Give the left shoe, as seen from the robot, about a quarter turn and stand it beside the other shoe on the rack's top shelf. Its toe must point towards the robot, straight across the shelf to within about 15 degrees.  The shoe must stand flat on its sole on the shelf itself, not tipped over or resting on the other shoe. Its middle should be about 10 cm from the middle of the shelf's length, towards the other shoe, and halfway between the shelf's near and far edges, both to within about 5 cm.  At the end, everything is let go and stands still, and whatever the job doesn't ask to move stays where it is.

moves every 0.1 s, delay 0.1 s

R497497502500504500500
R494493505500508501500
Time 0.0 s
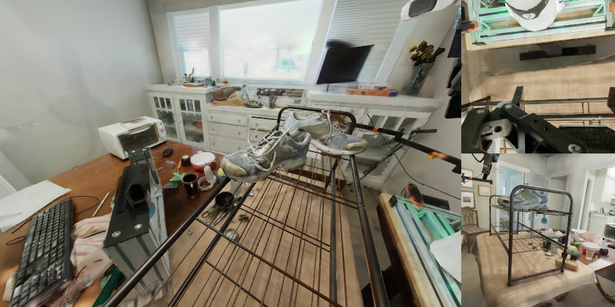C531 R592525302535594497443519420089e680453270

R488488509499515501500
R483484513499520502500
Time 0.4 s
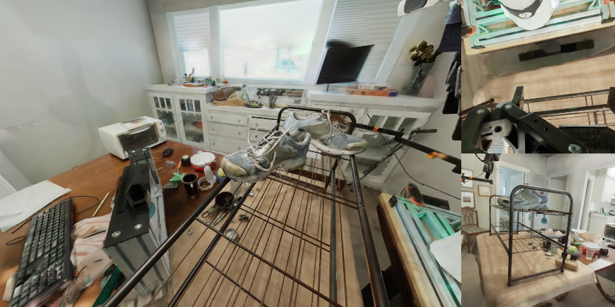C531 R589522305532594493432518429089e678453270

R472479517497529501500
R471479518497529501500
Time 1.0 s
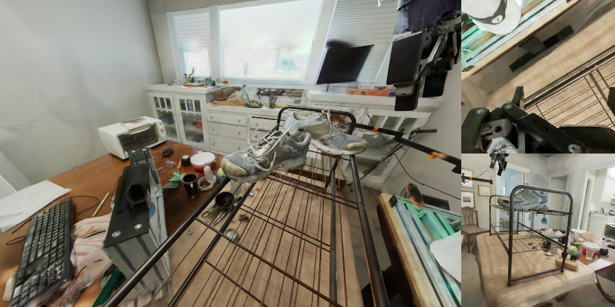C531 R579516314523595480408514462089e668449273

R469486520498529502500
R469487521498529502500
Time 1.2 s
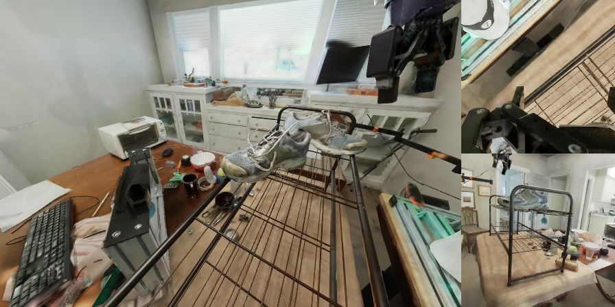C531 R575514317519595477404513475089e665448274

R468489521499530502500
R468490521499530502500
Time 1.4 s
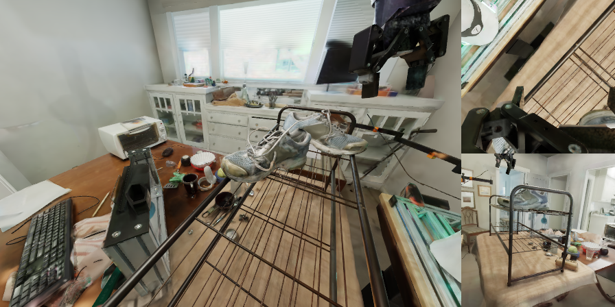C531 R571513320514596475401511488089e663448275

R469492521499530502500
R469493521499529502500
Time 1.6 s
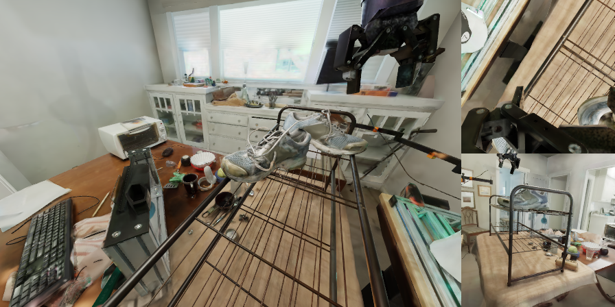C531 R567513323509596473401510503089e661447277

R470494520499529503500
R470495520499529503500
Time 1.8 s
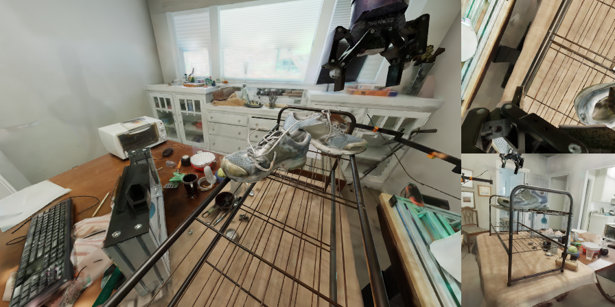C531 R563513326504596473402509516089e659447278

R470497519499529502500
R471498519500529502500
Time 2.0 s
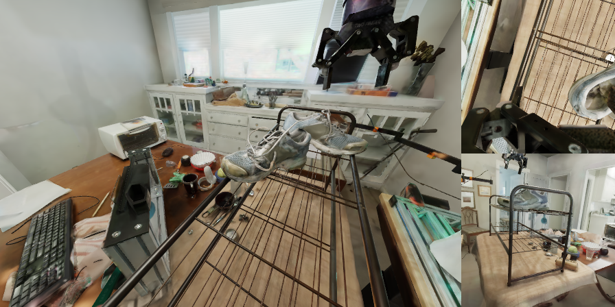C531 R560513329499596473405507529089e658446278

R471499518500529502500
R472500517500529502500
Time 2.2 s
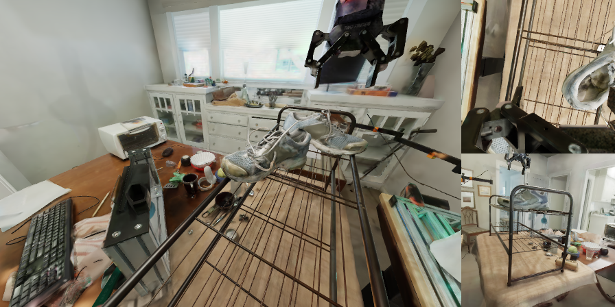C531 R556513332494596474410505542089e657446279

R473502516500529502500
R474504516500530501500
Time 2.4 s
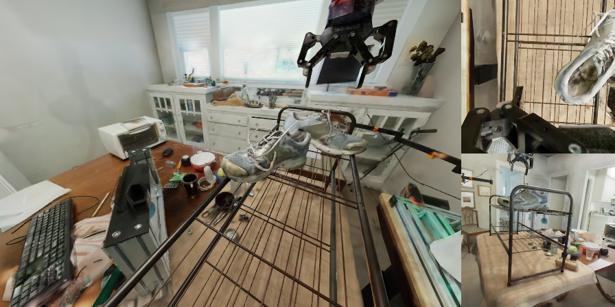C531 R552513335489597476416504554089e656446279

R476507514500530501500
R478509513500529501500
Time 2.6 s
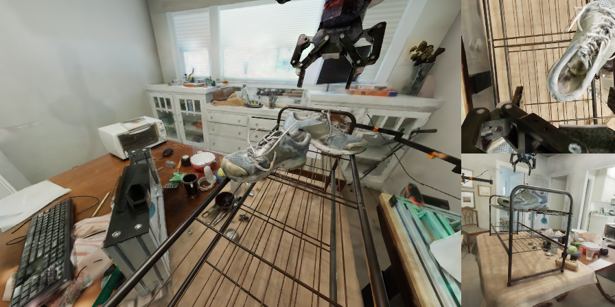C531 R548514337486597479424503565089e654446280

R484507508499522501500
R487507507499520501500
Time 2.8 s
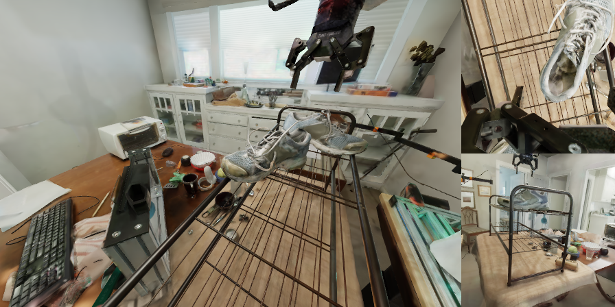C531 R546516339483597482433502574089e654446280

R488506506500519502500
R488506506500519502500
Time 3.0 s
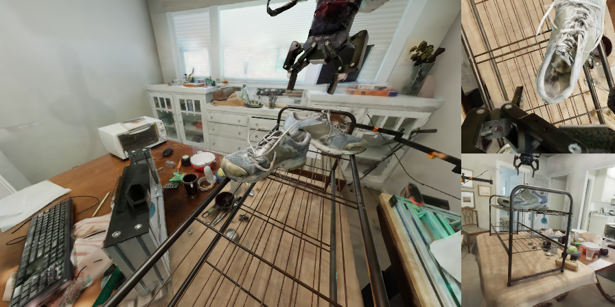C531 R544516340481597484439502579089e653446279

R491505503500514501500
R493505502499513501500
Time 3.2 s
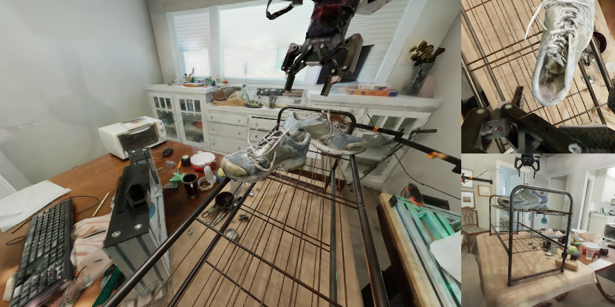C531 R542518341479597486445501583089e653446279

R494505502499513501500
R493505503500514501500
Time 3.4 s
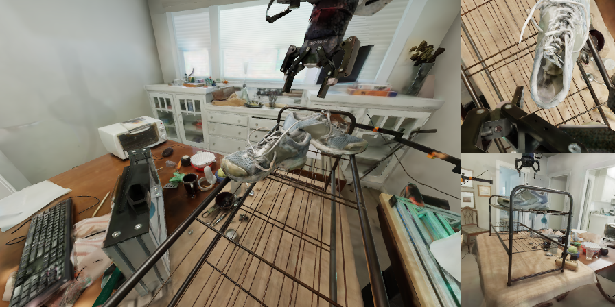C531 R541518342479597487449500586089e653446279

R493506503500515501500
R494505502500513501500
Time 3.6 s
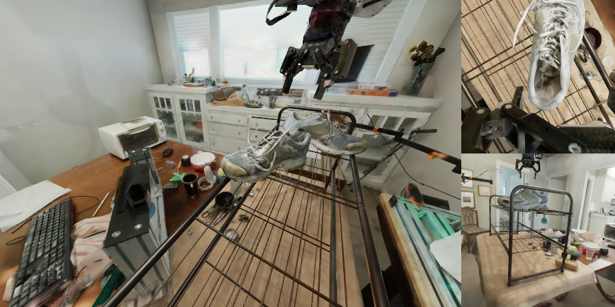C531 R540519342478597489454500589089e652446279

R496503501499510501500
R499501500499507501500
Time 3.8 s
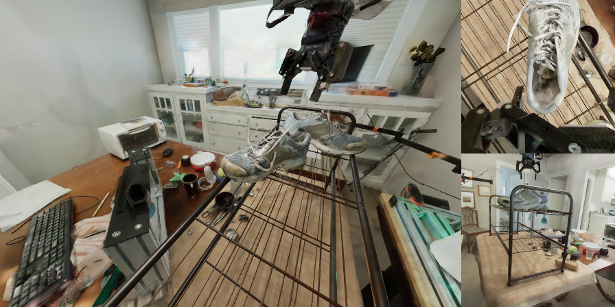C531 R540520342477597490458500591089e652446278

R500500500499505501500
R500499500499504501500
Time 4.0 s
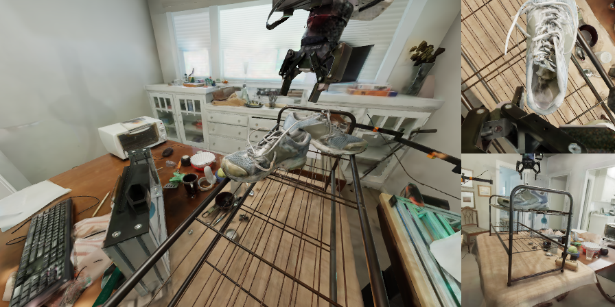C531 R539520343477597490459500591089e652446278

R500499499499503501500
hold
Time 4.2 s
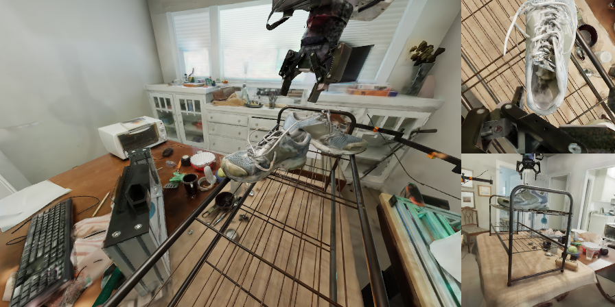C531 R539520343476597490460500592089e652446278

hold
hold
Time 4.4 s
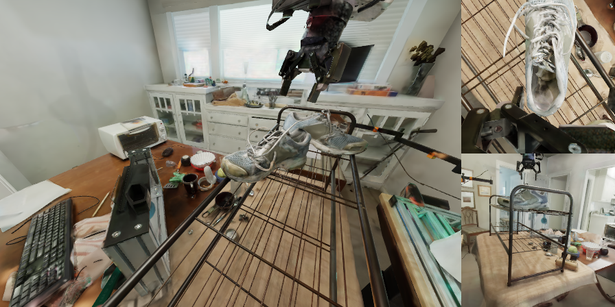C531 R539520343476597490461500592089e652446278

hold
hold
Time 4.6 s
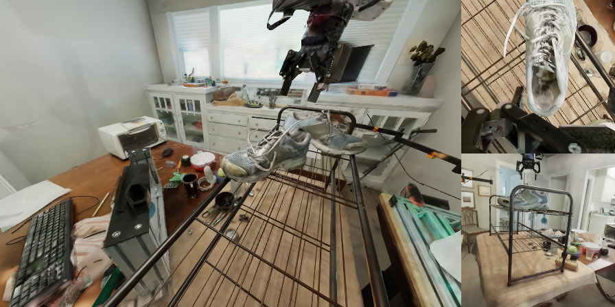C531 R539520343476597490462500592089e652446277

hold
hold
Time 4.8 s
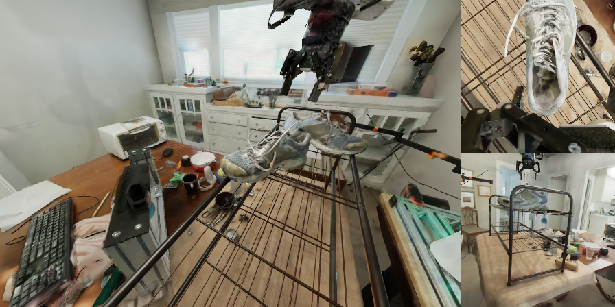C531 R540520342476597490462500592089e652446277

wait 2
R499510499
R498520497500501500500
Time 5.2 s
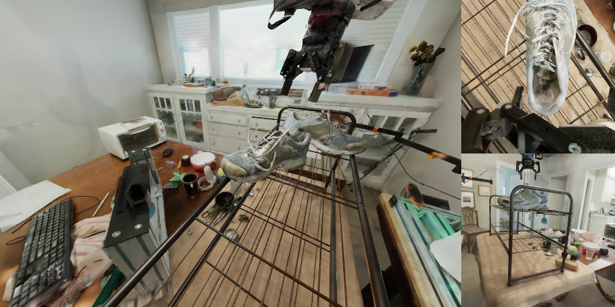C531 R540520342476596490462500592089e652446277

R500533493
R502542490500502499500
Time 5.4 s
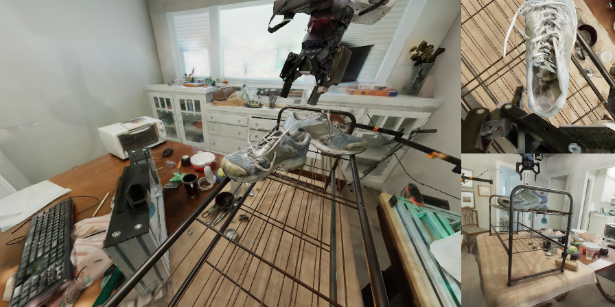C531 R539524342475596490462500593089e652446277

R503536491
R499538492
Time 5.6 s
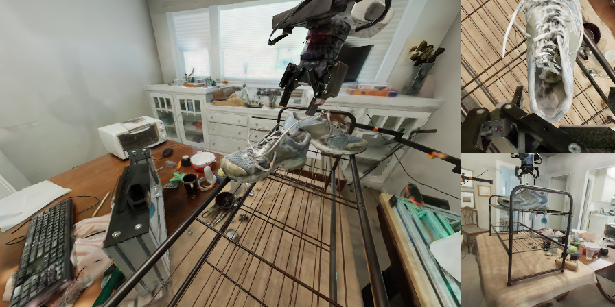C531 R540530341476597491463500593089e652447277

R494539493
R492532494
